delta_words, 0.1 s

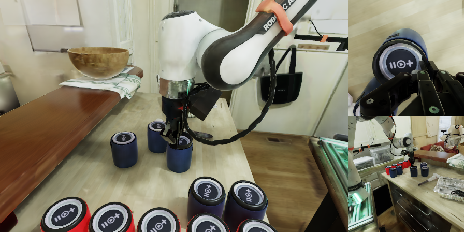R 15 330 465, 3 100 9, -45 9 -89, 6. Camera 440, 2 45 89, 100 -4 0

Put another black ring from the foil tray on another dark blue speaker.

R right 0 tipaway 0 open 10
